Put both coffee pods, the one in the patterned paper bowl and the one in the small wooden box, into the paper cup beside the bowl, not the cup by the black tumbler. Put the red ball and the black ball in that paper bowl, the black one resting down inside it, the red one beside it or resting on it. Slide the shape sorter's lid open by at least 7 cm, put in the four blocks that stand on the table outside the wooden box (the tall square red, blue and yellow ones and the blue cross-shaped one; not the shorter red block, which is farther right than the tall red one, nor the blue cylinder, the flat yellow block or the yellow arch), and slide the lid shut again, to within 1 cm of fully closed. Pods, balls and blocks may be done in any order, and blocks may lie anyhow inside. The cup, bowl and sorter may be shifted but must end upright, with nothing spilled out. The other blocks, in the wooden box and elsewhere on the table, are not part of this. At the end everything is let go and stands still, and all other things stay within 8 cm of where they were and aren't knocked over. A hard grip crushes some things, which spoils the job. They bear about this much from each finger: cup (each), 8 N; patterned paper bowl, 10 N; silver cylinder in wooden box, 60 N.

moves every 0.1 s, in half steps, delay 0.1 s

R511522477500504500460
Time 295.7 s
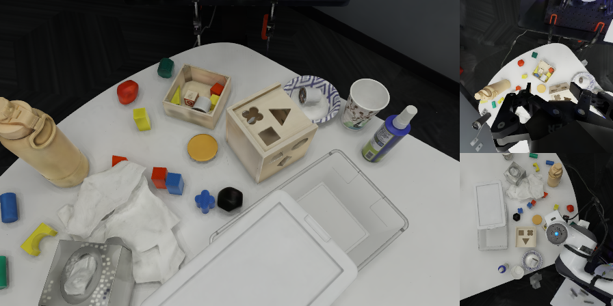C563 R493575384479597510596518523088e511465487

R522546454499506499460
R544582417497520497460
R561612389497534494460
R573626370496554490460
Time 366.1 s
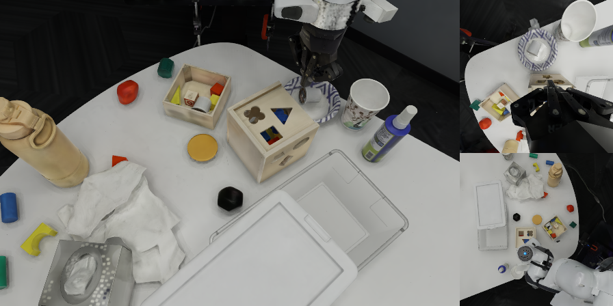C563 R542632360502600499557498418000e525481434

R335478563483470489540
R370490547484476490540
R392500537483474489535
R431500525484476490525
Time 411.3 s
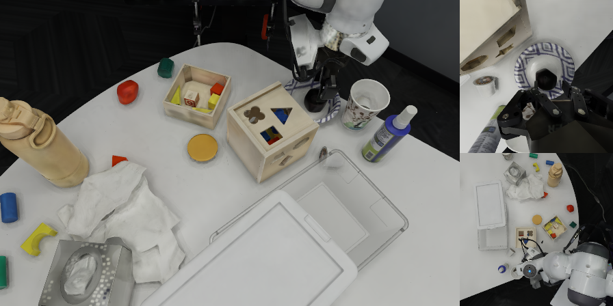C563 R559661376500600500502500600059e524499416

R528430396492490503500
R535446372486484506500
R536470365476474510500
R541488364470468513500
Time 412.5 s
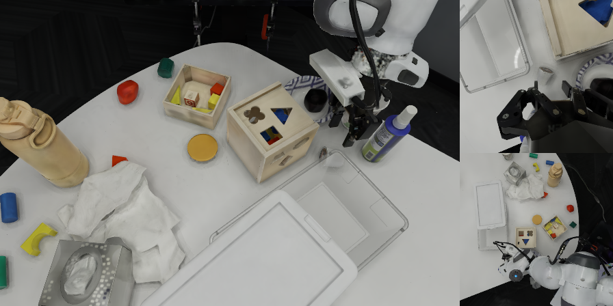C563 R564656339490595471473525593059e535505415

R518514487494496497500
R517512486497496497500
R515514487
R514514489
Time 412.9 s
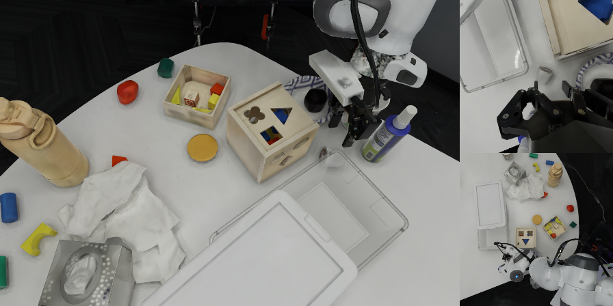C563 R564656339490595471473526593059e537506415

R514514491
R510514493
R506510494
R503506497
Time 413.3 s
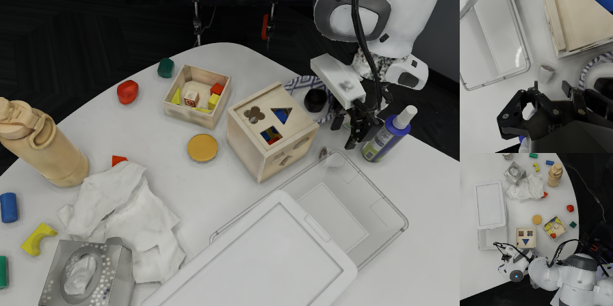C563 R566658338492595470472527592059e537507414

hold
hold
R499496501
R499496501
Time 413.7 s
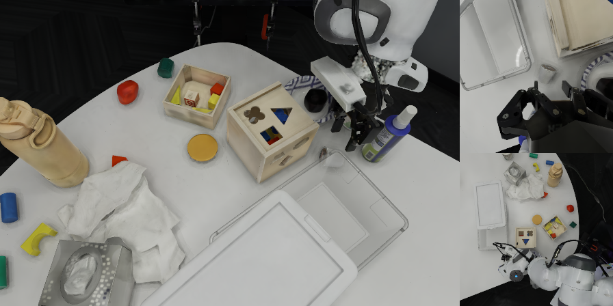C563 R566659338492595470472527592059e538509414

R499496501
R499496501
R499496501
R499496501
R499496501
R499496501
R500524483
R500550466
R498572459499500501500
R495588459
R495580470
R500566480
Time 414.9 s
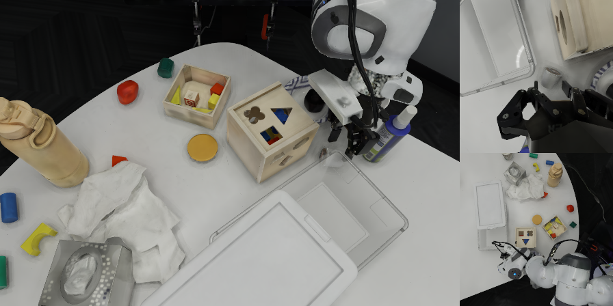C563 R565665334491595469471527592059e539514411

R501544493
R500530503
R500518503
R501514501
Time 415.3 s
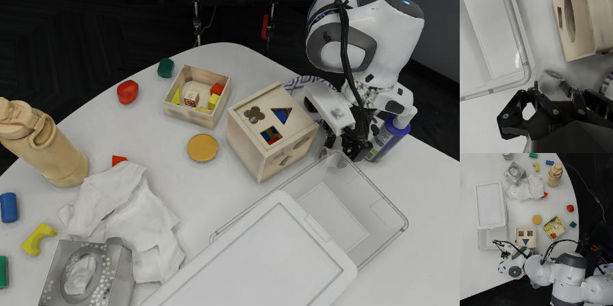C563 R565671333491595469470527592059e540520409

R504512501
R504512501
R503512503
R501512501
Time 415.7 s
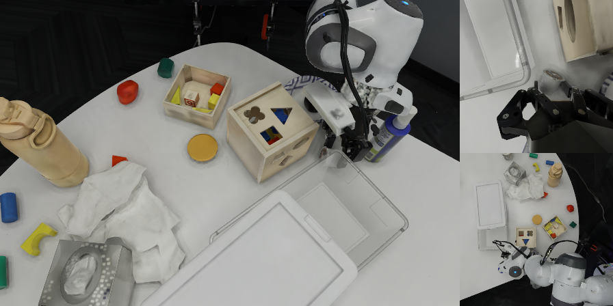C563 R565671333491595469470527591059e540520409

R501510501499504499460
R503508500499502499460
R503504497499502499460
R503502497500500500460
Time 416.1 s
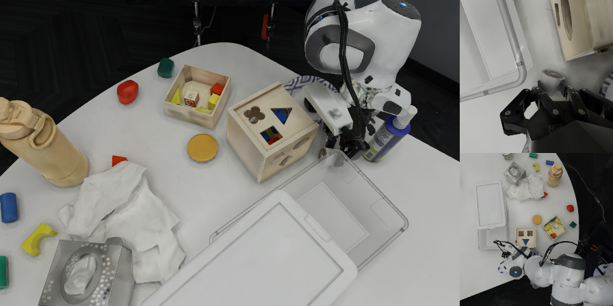C563 R565672334492595469472528592042e541521409

R500500497500500500461
R499500499500500500461
R497500500500500500461
R499500501
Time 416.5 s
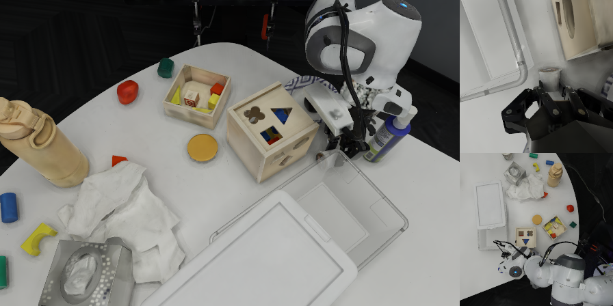C563 R565672333492595469472528592039e541521409

hold
hold
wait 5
R496472530
R494442558
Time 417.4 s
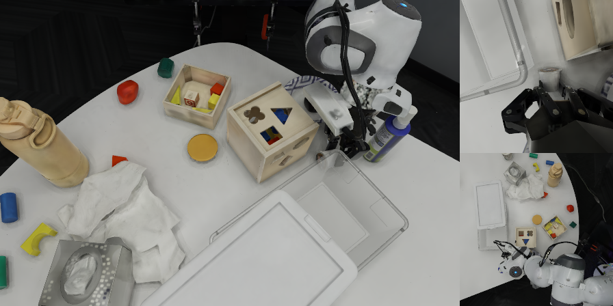C563 R565672333492595469472528592039e541520410

R495414568
R498386565
R504360559
R504344559
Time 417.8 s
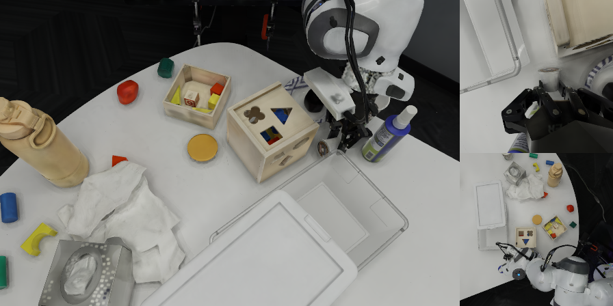C563 R566665339493595468472529592039e542513413

R509342573509516503490
R518344587514528503490
R535362604527558495490
R544378615534582488490
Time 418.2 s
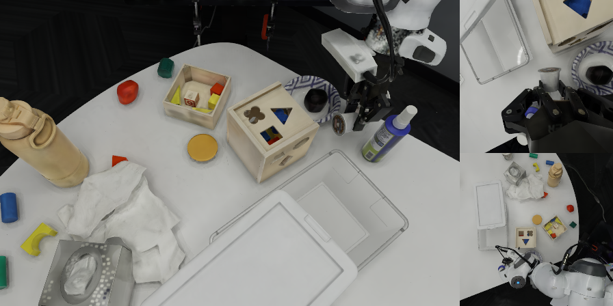C563 R570645344491595470483528594039e537497422

R561418621539598480490
R575452618539606474490
R573492580532594476490
R568520542525578477490
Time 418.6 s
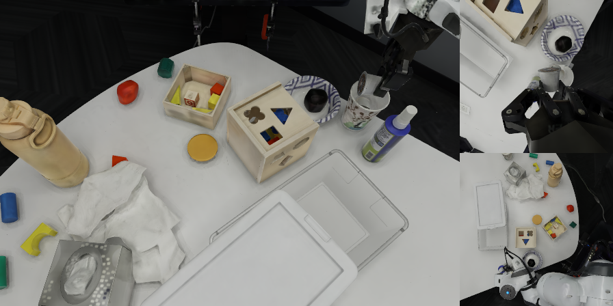C563 R582633357493599490533512594039e534488428

R537520519517550486490
R511514511513530493490
R502506510510514496490
R502498513508508497490
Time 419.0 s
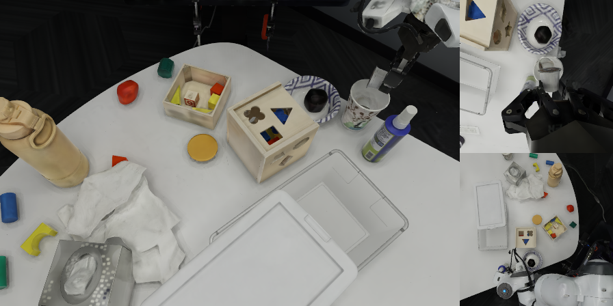C563 R586636360498600497556503583039e534490427

R509496514508504497490
R512496517508502497490
R512496517507502498490
R509496517507502498490
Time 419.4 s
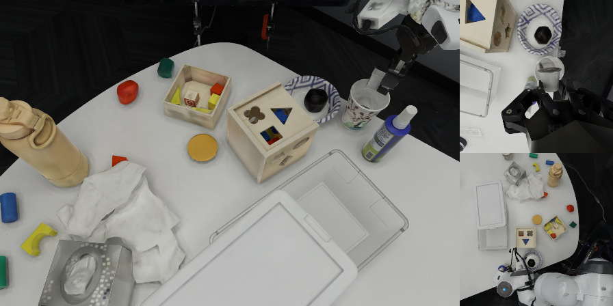C563 R586636360499600497558503582039e534490426

R506496514507500498490
R502496510
R499496504
R497498500
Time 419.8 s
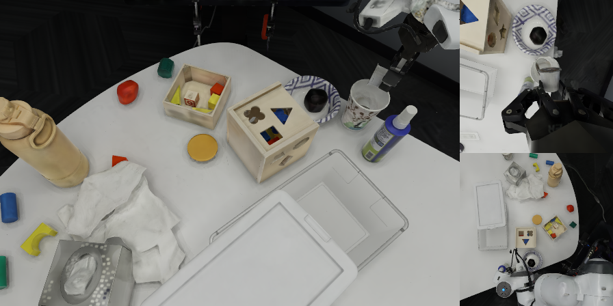C563 R587636361500600500559500581039e534490426

hold
hold
hold
hold
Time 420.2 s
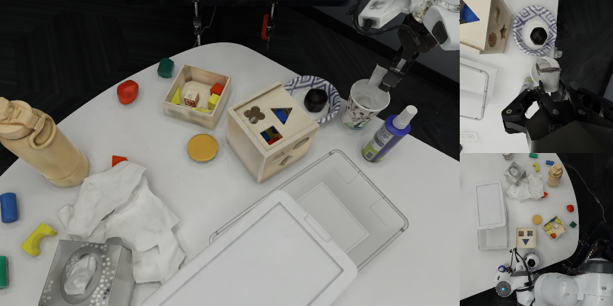C563 R587636361500600501558499581039e534490426

R500532494
R498564487
R500576489
R503576486
R503554489494500500490
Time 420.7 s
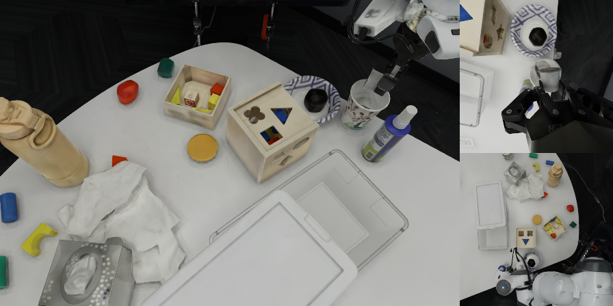C563 R587641362500600503559498581039e534493424

R500530492492498500490
R500514492492498500490
R500506492490498502490
R500504492492498503490
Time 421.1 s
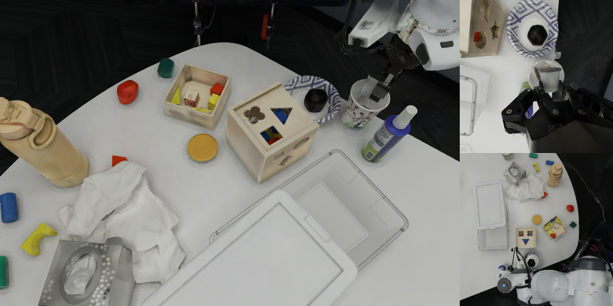C563 R587646362501600504559497581039e535496421

R498504493492498503490
R497504492493498502490
R497504492493498502490
R496504493493500502529
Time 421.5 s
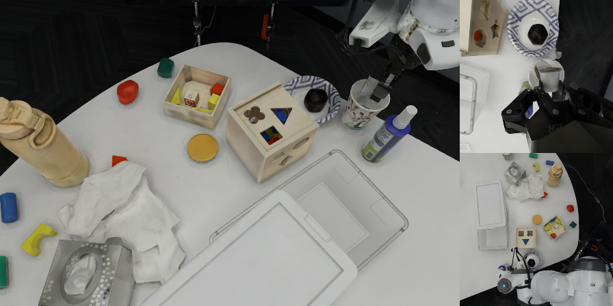C563 R587646362500600503558498581039e536496422

R497504497496500501529
R500504503497502500529
R500504506500502500521
R499502504500500500511
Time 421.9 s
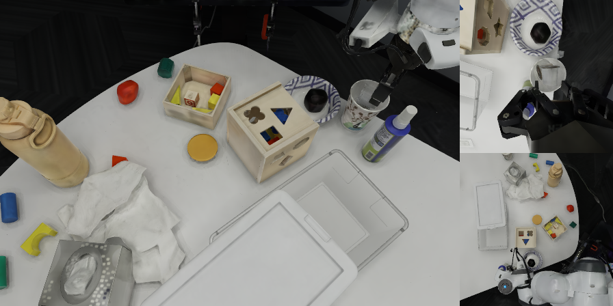C563 R587646361500600500558500581061e536496422

hold
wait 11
R494462509
R488424519
R479408521
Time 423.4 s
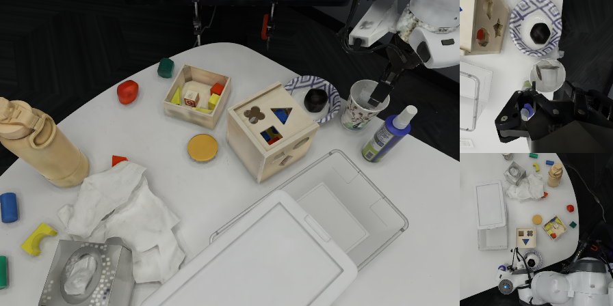C563 R587645361500600500558500581068e536495423

R468402524
R416430541
R371458555
R331476562506500500508
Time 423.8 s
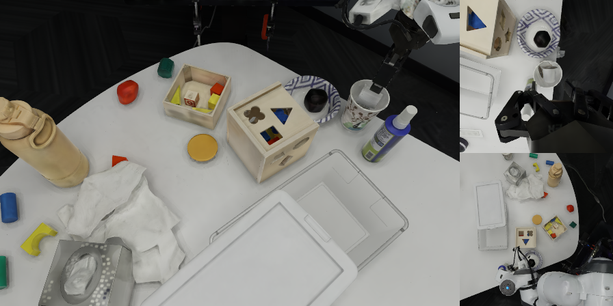C563 R581635362500600498558502581068e531487428

R314480559504500499508
R313480552503500497506
R318480546
R322482542
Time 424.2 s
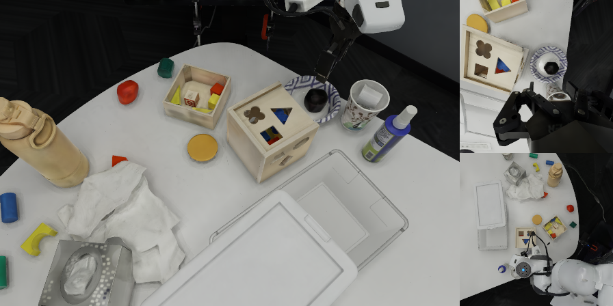C563 R553634369498600500559501581076e520480434

R325486536
R325492533
R325496531
R326502526499496496500
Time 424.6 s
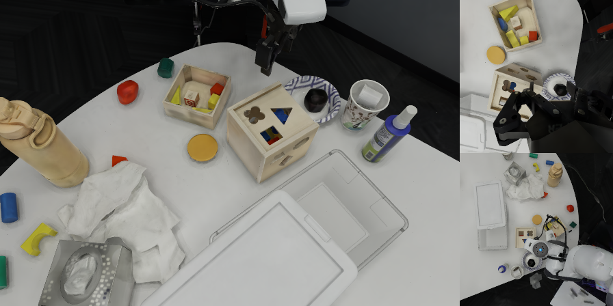C563 R524634373498600500559501581076e510477438

R328506525
R325506511
R322508497
R325516497
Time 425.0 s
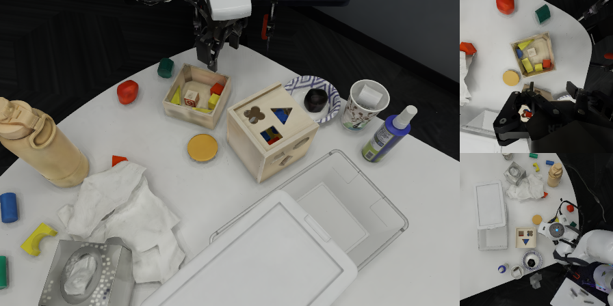C563 R496635377499600500558500582076e500476440

R326528495
R327544499
R329554501
R329564498
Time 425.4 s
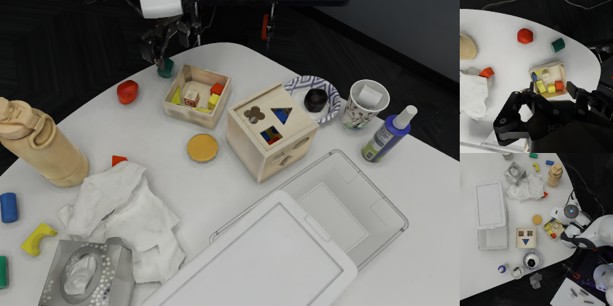C563 R469637380498600500558501582076e489479441

R329572498
R346582495
R363590495
R408592491
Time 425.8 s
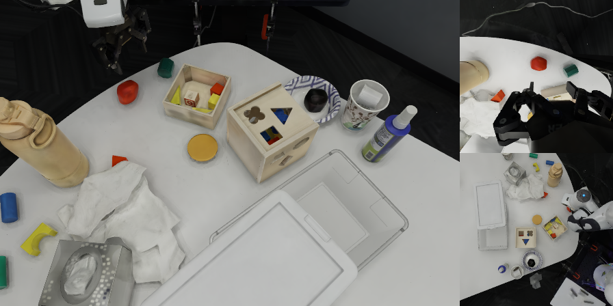C563 R444646383499600501558500581076e476486438

R443592489
R481566490
R504538493
R506516491
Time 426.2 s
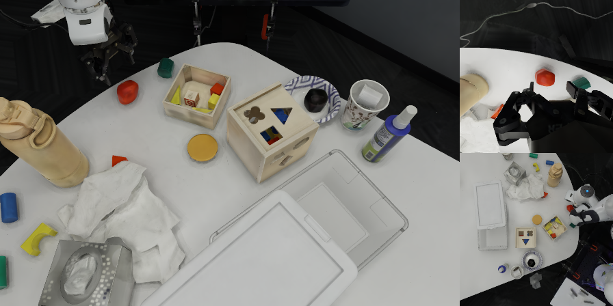C563 R436657384500600500559499581076e467495434

R501504490
R498500490
R497500492
R496500493
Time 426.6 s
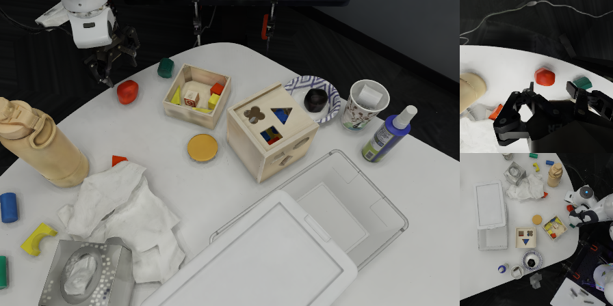C563 R437658384501600500558500581076e467496434

R496500496
R494502497
R496502499
hold
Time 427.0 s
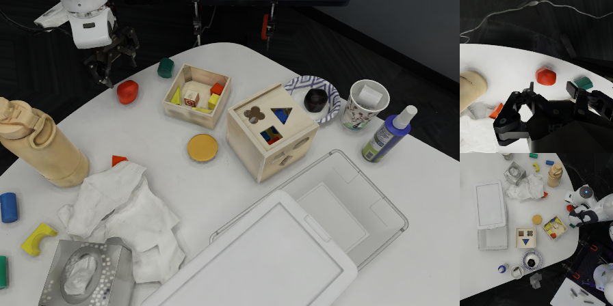C563 R436658383500600500557500582076e467496433

hold
hold
hold
hold
hold
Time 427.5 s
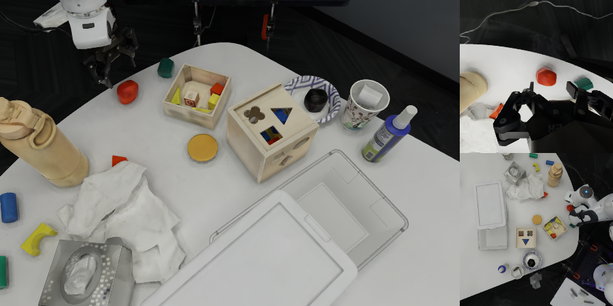C563 R436658383500600500557500582076e467497433

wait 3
R498526493
R497554486501504501500
R496578487
R497594489500506500500
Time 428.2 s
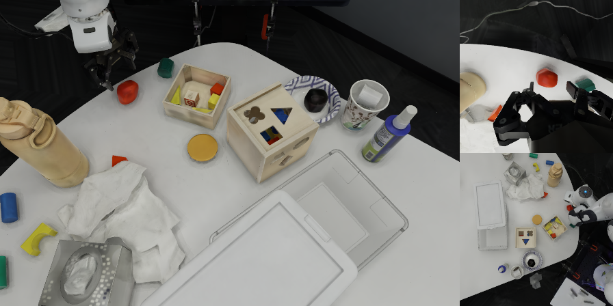C563 R436661383500600501557499582076e466499431

R498580490497506500500
R498562493497506500500
R500532497497506500500
R503510500499506501500
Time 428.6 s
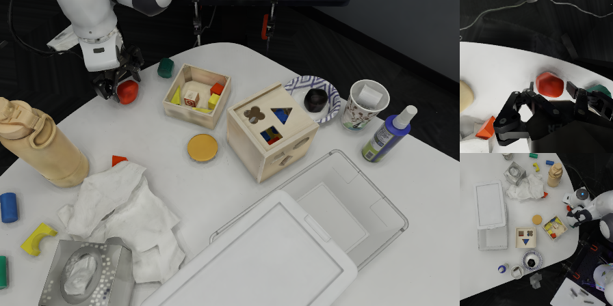C563 R436672383501600501557499582076e464508426

R501498499497506503500
R503494497497506503500
R503494497499506501500
R504494499
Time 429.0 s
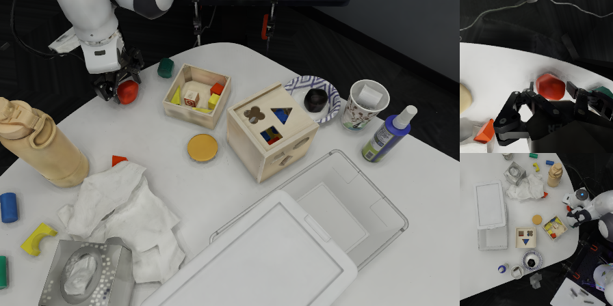C563 R436674383500600501557499582076e463509426

R504494499
R504494499
R503494500497504500460
R503496500497502500460
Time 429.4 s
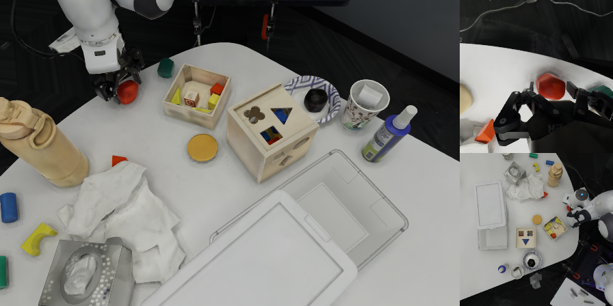C563 R436673383500600501558499581074e463509426

R504496501497502500460
R504496504500500500460
R504496504500500500460
R504496504500500500460
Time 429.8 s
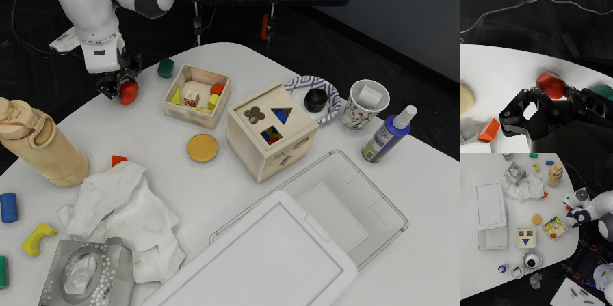C563 R436673382500600500559500581050e463509426

R504496504500500500460
R504496504501500499460
R503498503
hold
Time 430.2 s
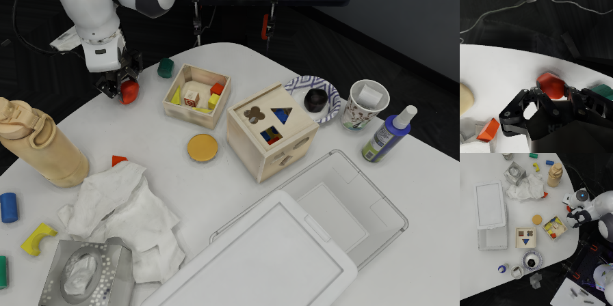C563 R436673383500600500559500581050e464509426

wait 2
R509462511
R517426525
R526412522
R533412518
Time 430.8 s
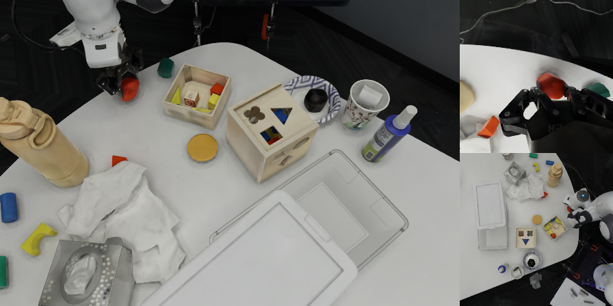C563 R437669384500600500559500581050e465505427

R571398516501496499490
R608388516501494499490
R635374511501490499490
R647364507501486501490
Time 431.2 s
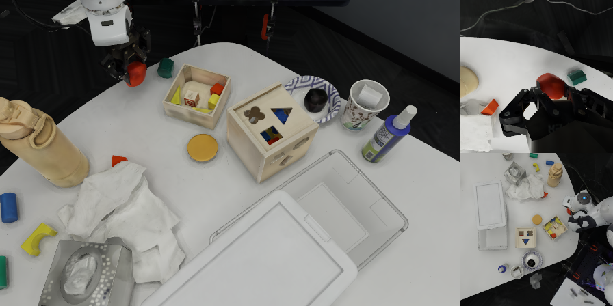C563 R447656385501600500558500581050e472493433

R646362502501482501490
R641364501500482503490
R639370498500482503490
R639376495500482503490
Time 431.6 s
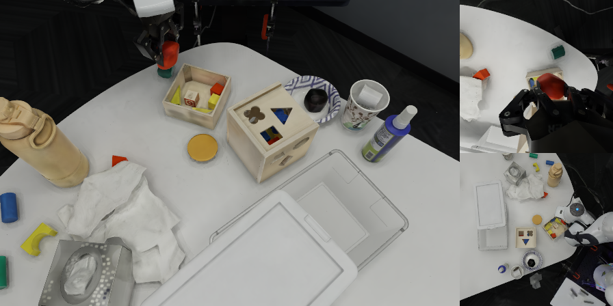C563 R470638384501600500550500587050e488478443

R643386491500480503490
R648392488500478503490
R654402480499478501490
R657408471499478501490
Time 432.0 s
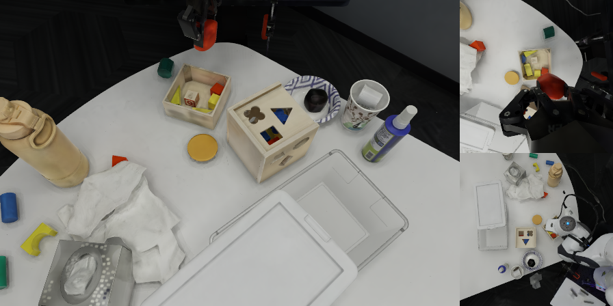C563 R493622382500600501540499592050e503469455

R662428465497478500490
R669446464499478499490
R675486461500478497490
R678522458500480497490
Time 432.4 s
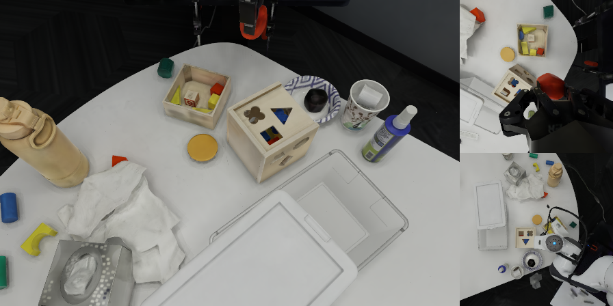C563 R518613380498600500528501596050e513467462

R658580461501480496490
R640632460501480496490
R607676459503484491490
R580704458504486490490
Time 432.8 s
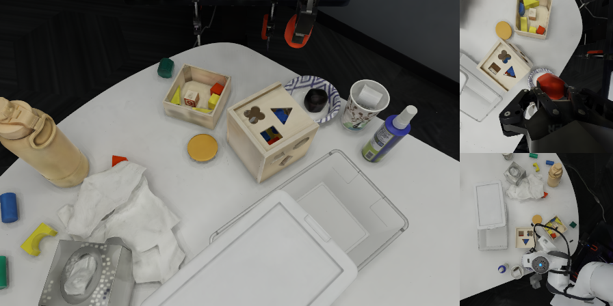C563 R540621379496600499517502599050e514471452

R549704461504490490490
R531692463501492493490
R519650466500496494490
R514610469
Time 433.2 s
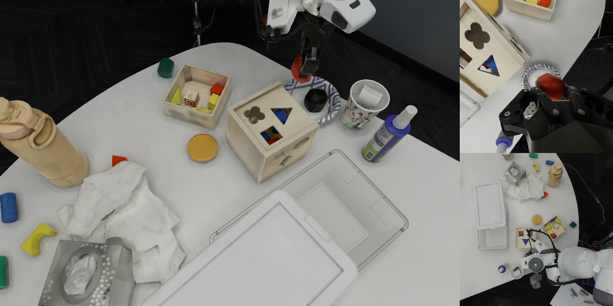C563 R546647378499600501512499599049e514485428

R511562472
R507530476
R507512479
R507506479
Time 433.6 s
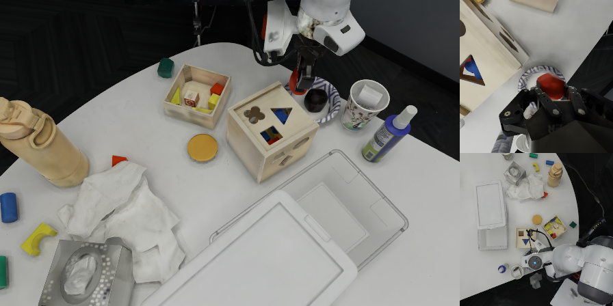C563 R546656378500600502512498599049e516492420

R507506479
R507506479
R507506479
R507506479
R505508483
